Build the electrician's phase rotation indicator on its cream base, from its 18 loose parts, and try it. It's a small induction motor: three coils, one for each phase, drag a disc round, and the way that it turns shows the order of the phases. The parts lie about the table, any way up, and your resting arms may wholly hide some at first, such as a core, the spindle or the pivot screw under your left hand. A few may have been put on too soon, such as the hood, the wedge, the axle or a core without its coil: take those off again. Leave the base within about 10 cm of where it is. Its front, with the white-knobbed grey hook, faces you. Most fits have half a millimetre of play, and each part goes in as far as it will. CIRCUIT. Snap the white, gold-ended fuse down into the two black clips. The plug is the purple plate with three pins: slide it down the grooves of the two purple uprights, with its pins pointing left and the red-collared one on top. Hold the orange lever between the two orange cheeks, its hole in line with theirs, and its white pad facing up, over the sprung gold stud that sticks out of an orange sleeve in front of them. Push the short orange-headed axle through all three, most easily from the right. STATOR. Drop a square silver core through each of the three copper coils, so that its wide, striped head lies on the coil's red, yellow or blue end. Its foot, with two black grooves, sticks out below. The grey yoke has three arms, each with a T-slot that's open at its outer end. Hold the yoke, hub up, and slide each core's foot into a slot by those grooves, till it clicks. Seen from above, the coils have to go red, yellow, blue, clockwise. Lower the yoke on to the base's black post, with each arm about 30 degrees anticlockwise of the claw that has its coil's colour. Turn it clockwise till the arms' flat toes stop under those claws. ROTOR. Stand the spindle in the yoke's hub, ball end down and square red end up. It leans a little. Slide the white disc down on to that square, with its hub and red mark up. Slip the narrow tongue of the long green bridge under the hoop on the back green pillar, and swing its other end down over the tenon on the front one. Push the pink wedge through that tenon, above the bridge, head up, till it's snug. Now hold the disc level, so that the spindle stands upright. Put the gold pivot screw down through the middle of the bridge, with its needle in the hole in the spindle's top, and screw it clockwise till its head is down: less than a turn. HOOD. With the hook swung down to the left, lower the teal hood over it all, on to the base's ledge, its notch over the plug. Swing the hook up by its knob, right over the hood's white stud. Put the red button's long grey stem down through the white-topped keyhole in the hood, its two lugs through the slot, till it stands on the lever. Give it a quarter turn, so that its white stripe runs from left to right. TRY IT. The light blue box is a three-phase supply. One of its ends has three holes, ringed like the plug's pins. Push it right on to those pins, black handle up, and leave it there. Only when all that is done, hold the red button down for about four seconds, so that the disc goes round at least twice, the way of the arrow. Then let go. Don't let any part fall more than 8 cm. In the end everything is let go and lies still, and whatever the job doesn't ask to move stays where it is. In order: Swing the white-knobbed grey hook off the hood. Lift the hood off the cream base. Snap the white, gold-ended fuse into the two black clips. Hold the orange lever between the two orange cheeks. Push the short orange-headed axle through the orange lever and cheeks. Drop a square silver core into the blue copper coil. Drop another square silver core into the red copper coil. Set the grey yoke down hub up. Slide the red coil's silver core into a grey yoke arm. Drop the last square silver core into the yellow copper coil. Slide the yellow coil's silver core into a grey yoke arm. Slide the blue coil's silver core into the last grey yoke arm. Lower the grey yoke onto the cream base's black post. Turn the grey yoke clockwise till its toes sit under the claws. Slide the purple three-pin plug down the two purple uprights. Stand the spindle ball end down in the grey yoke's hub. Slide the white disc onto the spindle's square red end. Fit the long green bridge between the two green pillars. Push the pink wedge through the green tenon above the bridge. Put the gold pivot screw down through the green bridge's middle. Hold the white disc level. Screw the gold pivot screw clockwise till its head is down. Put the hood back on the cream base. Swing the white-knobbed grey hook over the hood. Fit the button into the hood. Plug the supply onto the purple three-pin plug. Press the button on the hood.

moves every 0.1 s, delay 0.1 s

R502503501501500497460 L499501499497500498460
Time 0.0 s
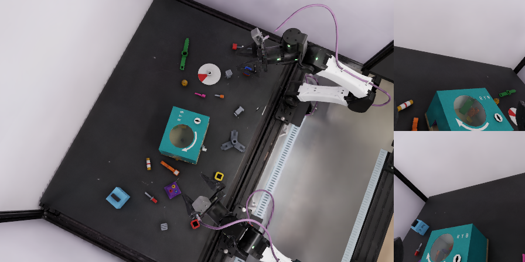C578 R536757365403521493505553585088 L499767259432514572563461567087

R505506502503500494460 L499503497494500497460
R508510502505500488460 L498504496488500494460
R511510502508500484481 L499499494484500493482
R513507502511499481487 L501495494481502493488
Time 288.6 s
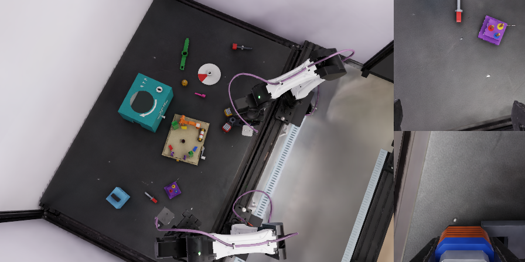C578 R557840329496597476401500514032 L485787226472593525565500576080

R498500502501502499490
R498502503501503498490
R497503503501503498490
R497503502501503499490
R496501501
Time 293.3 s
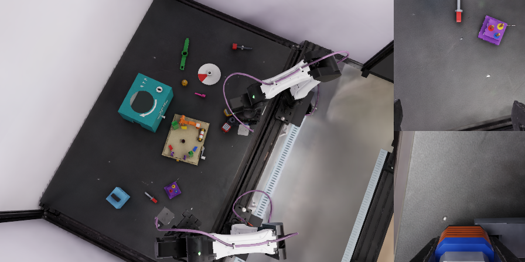C578 R555841330500597476402504518032 L485787226472593525565500576080

R490499500500499504490
R490499500500499504490
R490499500500500504490
R490499500500500504490
R491499499499500504490
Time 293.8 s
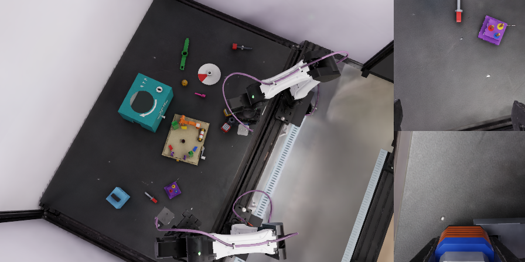C578 R555841330500597476402504518032 L485787226472593525565500576080

R493499499499500504490
R495499499
hold
R504500499
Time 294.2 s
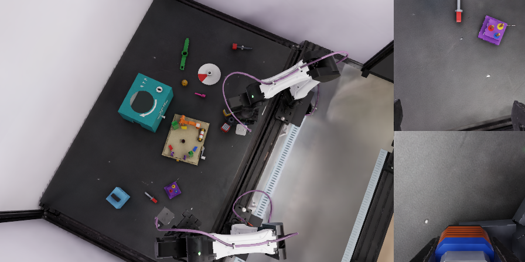C578 R552841330495597476402500518032 L485787226472593525565500576080

R504500499
R504500500
R504500500
R504500500
R504500499
R504500500
R504500500
R504500500
R504500500
R504500500
R503500500
R503501499
R503501500
R503501500
R502500500
R502500499
hold
R500500500500500500514
R499499501500501500509
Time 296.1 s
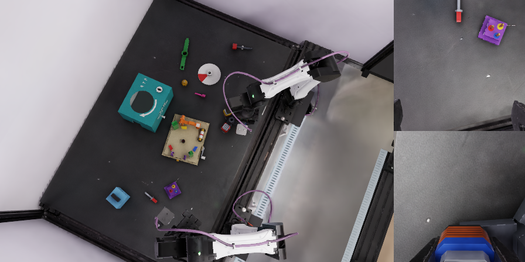C578 R552841330495597476402500518032 L485787226472593525565500576080

R499491501500501500508
R499484500
R498477499
R495472498500499501500
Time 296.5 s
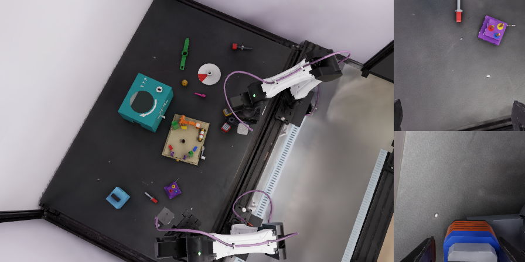C578 R554839331497597477402501518041 L485787226472593525565500576080

R491477498503499501500
R490485500507498500500
R489492502510498499500
R488496503514497499500
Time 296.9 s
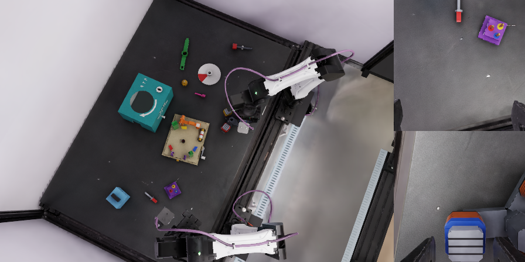C578 R553833330496597478401500517041 L485787226472593525565500576080

R487498504515498498500
R486498506515498499500
R487499506512500500500
R489499506509501501500
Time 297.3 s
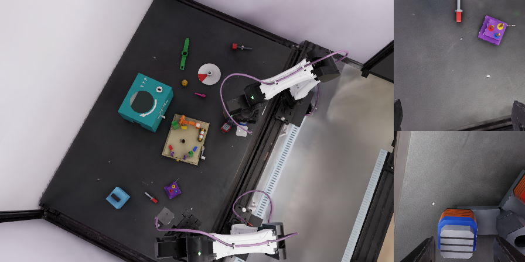C578 R550832330499599488401501512041 L485787226472593525565500576080

R492500504507502501500
R492499502505502501500
R491499501504502501500
R491499501504502502500
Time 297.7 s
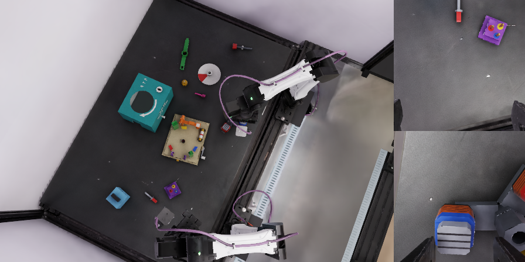C578 R551832331500600491401501512041 L485787226472593525565500576080

R492499501503501502500
R495500501
R496500500
R497500500
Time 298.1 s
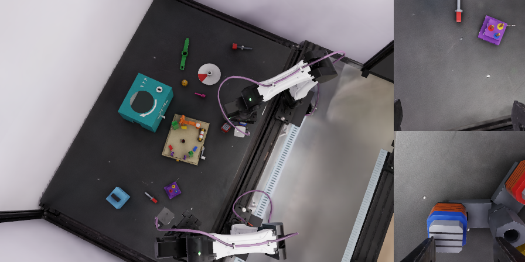C578 R549832331499600494401500513041 L485787226472593525565500576080

hold
hold
hold
R499500499499500500540
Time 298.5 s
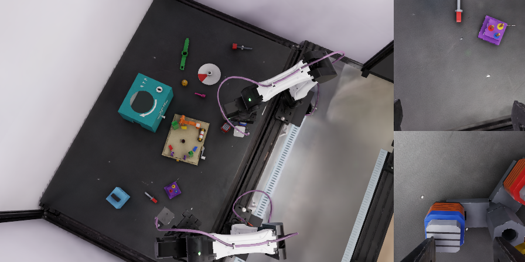C578 R549832332499600494401500513041 L485787226472593525565500576080

R499500499499500500540
R500500499499500500533
R500500499500500500508
R499500500500500500505
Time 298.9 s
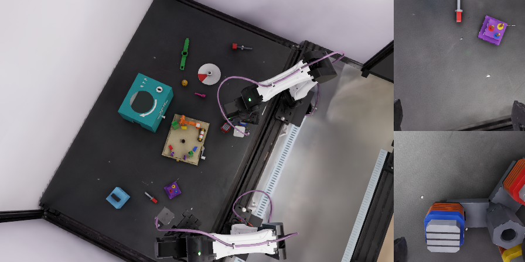C578 R549832332499600494401500513086 L485787226472593525565500576080

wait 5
R499501500502500500500
R497502501503500500500
R496503501505499499500
R496503501506499499500
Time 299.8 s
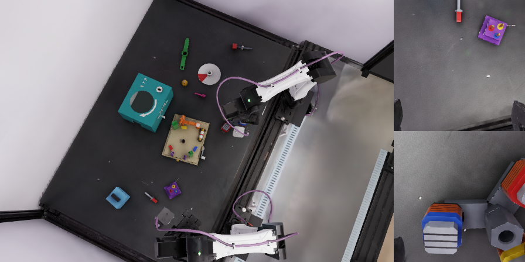C578 R548833331499600495401500513086 L485787226472593525565500576080

R497505501506499499500
R499507502505500499500
R501509503504500500500
R501510502
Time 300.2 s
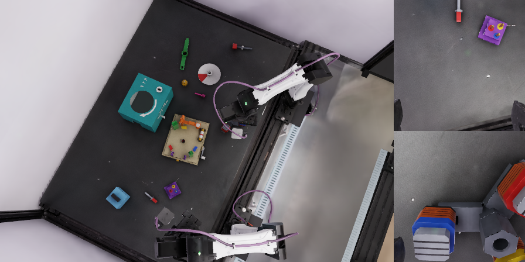C578 R547834331500600499401500512086 L485787226472593525565500576080

R501511501
R504511502
R506514503
R508516504502501497500
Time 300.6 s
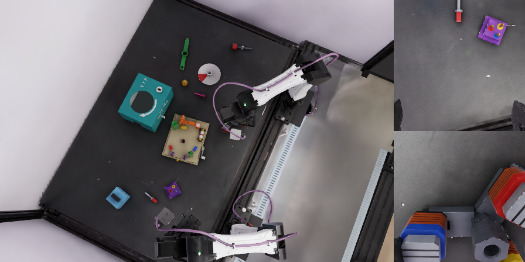C578 R545835331498600499401498512086 L485787226472593525565500576080

R508516504502501497500
R508514504502501498500
R508514504
R508514504
R507514504
R507514504
R507514504
R507513504
R507513504
R507513504502500498460
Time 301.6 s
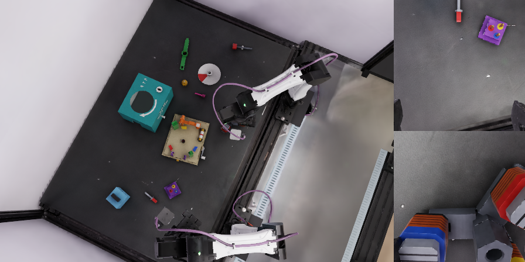C578 R545836331498600500401498512086 L485787226472593525565500576080

R507513504502500498460
R504513504502500499460
R506515504502500499460
R506515504502500499460
